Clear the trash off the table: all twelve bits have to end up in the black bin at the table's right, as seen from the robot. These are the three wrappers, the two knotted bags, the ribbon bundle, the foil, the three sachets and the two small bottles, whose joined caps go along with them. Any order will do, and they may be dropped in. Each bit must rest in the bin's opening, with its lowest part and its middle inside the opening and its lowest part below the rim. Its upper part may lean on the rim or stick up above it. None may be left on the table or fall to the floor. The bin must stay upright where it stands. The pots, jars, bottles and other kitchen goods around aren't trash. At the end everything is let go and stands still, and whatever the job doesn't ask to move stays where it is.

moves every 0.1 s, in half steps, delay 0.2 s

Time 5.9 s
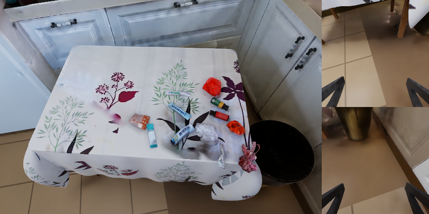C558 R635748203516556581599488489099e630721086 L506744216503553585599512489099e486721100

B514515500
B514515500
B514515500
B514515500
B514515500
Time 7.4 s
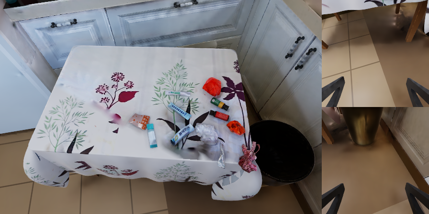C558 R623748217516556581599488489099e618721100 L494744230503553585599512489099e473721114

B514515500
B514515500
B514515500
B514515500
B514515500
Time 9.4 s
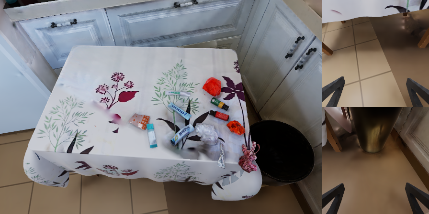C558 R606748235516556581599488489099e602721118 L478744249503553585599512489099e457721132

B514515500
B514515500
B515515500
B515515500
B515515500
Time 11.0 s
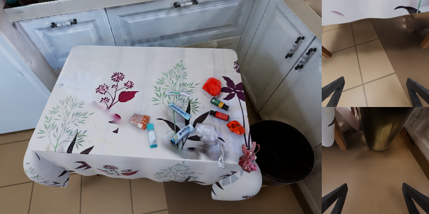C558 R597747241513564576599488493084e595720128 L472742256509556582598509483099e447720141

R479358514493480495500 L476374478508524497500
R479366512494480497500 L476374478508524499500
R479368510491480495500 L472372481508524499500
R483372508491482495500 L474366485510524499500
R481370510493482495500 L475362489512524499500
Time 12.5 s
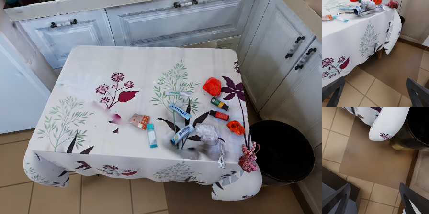C558 R580663239486592537587493549080e645636172 L457654239568546557564501423099e396679155

R497388510485490493500e465338494 L471390491502520498500e452378507
R495388513487488491500 L465394488500518504500
R489392511485488494500 L471388491502520498500
R497436514492496497500e457406490 L484436498502512496500e494450515
R510472517502506496500e481458494 L489476509e492470497
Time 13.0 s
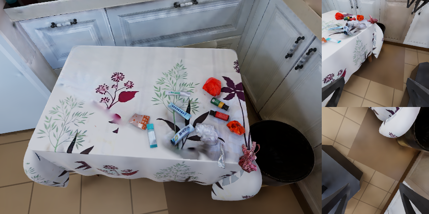C558 R576637237485597517577501564080e639601172 L452627233581544539543500410099e387656160

R513508507 L490512505494496505500
R506510503 L498504502
R506506503
R506506503
R504506502
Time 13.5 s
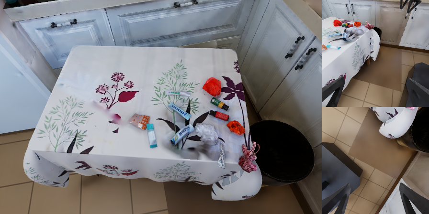C558 R576630239487598517577499564080e634590171 L451620233583541537541501409099e387650162

R502504502
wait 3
B506503500
B510505500
B514508500
B517510500
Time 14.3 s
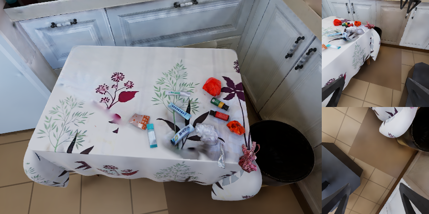C558 R576630239487598516577499564080e634590172 L451620233583542537541500409099e387650162

B518510500
B519511500
B518510500
B518511500
B518511500
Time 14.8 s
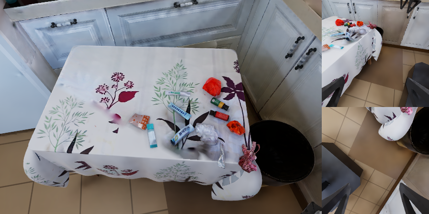C558 R574630245487598516577500564080e632590176 L449620238583542537541500409099e385650167

B518511500
B519511500
B519510500
B519510500
B518510500
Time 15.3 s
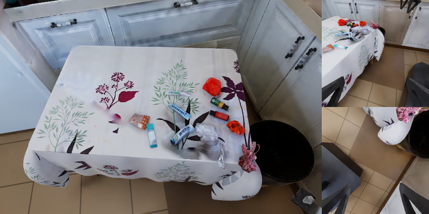C558 R572630250487598516577500564080e630590182 L446620244583542537541500409099e382650173

B518511500
B518511500
B518511500
B518511500
B518511500
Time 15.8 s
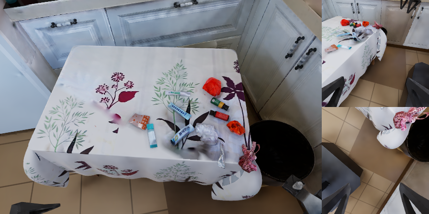C558 R569630256487598516577500564080e627590188 L444620250583542537541500409099e380650178

B518511500
B518510500
B518510500
B518510500
B518511500
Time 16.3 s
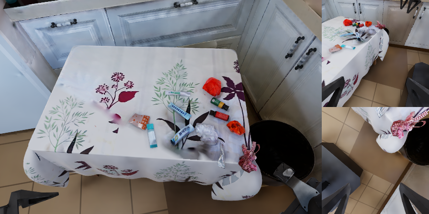C558 R567630262487598516577500564080e625590194 L441620256583542537541500409099e377650184

B519511500
B519511500
B519511500
B518511500
B518511500
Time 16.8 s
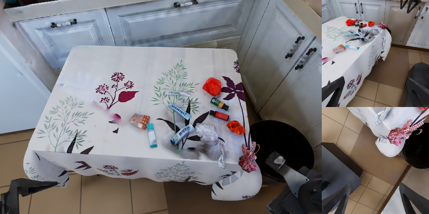C558 R564630268487598516577500564080e622590200 L439620262583542537541500409099e375650190

B518510500
B518510500
B518510500
B518511500
B518511500
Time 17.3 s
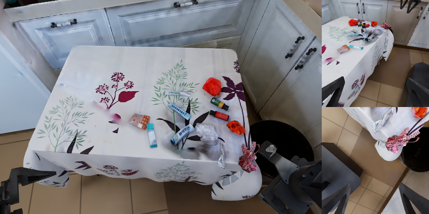C558 R562630274487598516577500564080e620590206 L436620268583542537541500409099e372650196

B518511500
B518511500
B519510500
B519510500
B519510500
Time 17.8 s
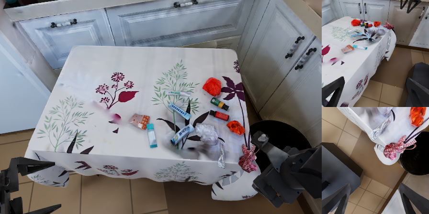C558 R560630279487598516577500564080e617590211 L434620273583542537541500409099e370650202

B518511500
B518511500
B518511500
B518511500
B518511500
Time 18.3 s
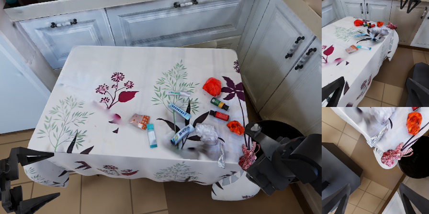C558 R557630285487598516577500564080e615590217 L431620279583542537541500409099e367650208

B518510500
B518510500
B518510500
B518511500
B518511500
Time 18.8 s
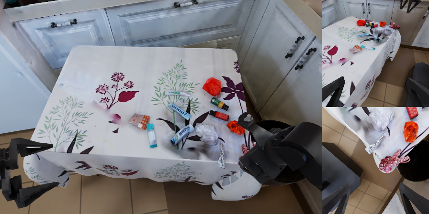C558 R555630291487598516577500564080e612590223 L429620285583542537541500409099e365650213

B518511500
B519511500
B519511500
B519510500
B518510500
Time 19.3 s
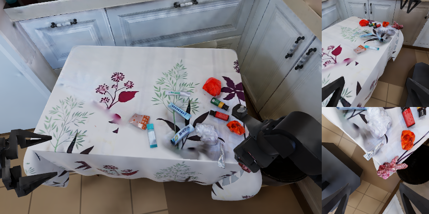C558 R552630297487598516577500564080e610590229 L427620291583542537541500409099e363650219

B518510500
B518511500
B518511500
B518511500
B518511500
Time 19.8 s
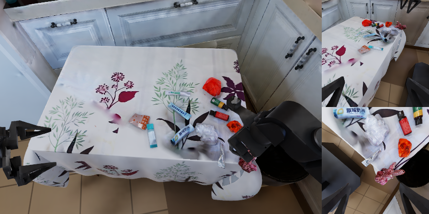C558 R550630303487598516577500564080e608590235 L424620297583542537541500409099e360650225

B518511500
B518510500
B518510500
B519510500
B519511500
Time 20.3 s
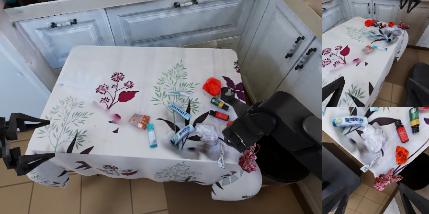C558 R547630309487598516577500564080e605590241 L422620302583542537541500409099e358650231

B519511500
B518511500
B518511500
B518511500
B518511500
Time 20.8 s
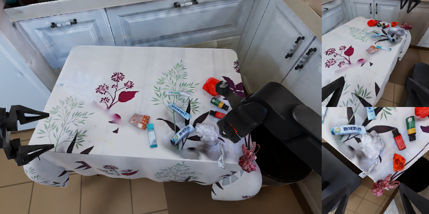C558 R545630315487598516577500564080e603590246 L419620308583542537541500409099e355650237

B518510500
B518510500
B518510500
B518511500
B518511500
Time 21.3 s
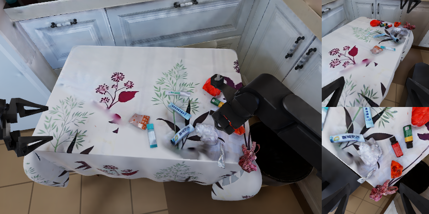C558 R542630320487598516577500564080e600590252 L417620314583542537541500409099e353650243

B518511500
B519511500
B519510500
B519510500
B518511501
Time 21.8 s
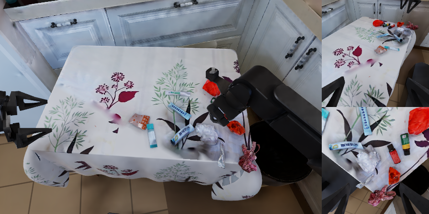C558 R540630326487598516577500564080e598590258 L414620320583542537541500409099e350650248

B518511500
B518511500
B518511500
B518510500
B518510500
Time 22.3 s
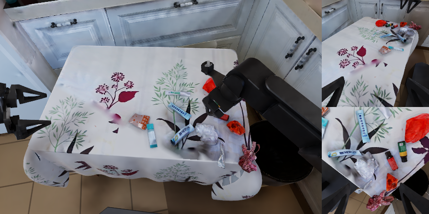C558 R537630332487598516577500564080e595590264 L412620326583542537541500409099e348650254

B518510500
B518511500
B518511500
B514508500
B510506500
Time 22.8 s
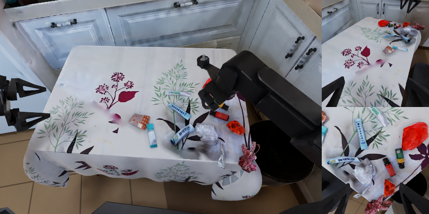C558 R535630338487598516577500564080e593590269 L409620332583542537541500409099e346650260

B506503500
hold
hold
hold
hold
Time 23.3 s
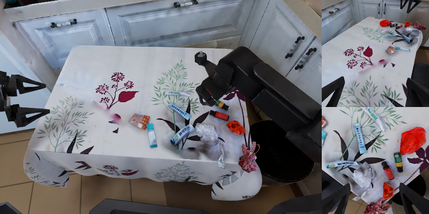C558 R534630341487598516577500564080e592590272 L408620334583542537541500409099e344650263

R504500498e502500498
R511504491498508500500e507498491
R522510482496516498500e512498481
R533516468496522498500e521496470
R536514456496526498500e524494459
R541516447494530497500e527494453
R544526439494534497500e527496451
R545532431492536497500e529498447
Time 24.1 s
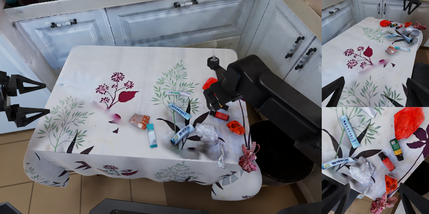C558 R542634336490599514589503545080e596590267 L408620334583542537541500409099e344650263

R548534423492536497500e530500443
R546534421492536497500e528504445
R544536417489536495500e526506445
R538538418490536497500e525508449
R532536418492532497500e523510449
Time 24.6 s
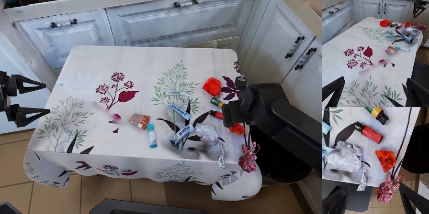C558 R555643320496600509600503506080e603591254 L408620334583542537541500409099e344650263

R528534421492528497500e521512452
R523528429494524497500e518512458
R516524440496520498500e515510466
R509518455496514498500e511508473
R505510469498506498500e506504483
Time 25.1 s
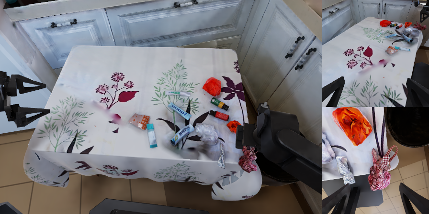C558 R564651303500600501597501475080e608593244 L408621334583542537541500409099e344650263

R501502486e503500490
R499496492
R500496496
R500498496
R500498496
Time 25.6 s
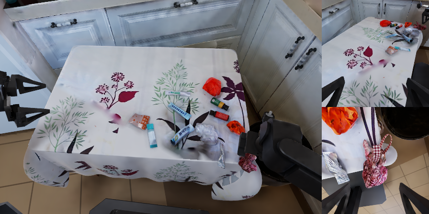C558 R565653298500600499595500470080e609594241 L408621334583542537541500409099e344650263

R500498496
hold
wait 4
R500522500
R500546500
R497564494
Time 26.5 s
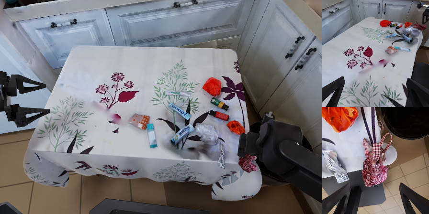C558 R565653298501600501595500470080e609595241 L408621334583542537541500409099e344650263

R495566492494498503500
R493542495
R495524494
R496512500
R496512500
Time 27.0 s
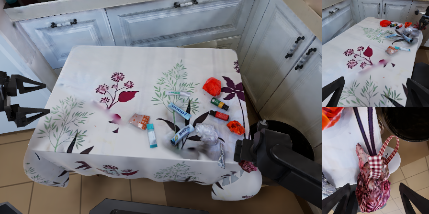C558 R566665298501600501595499470080e611600244 L408621334583542537541500409099e344650263

R496512498
R496510498
R496508498498500502460
R498504498498500500460
R498504498498500500460
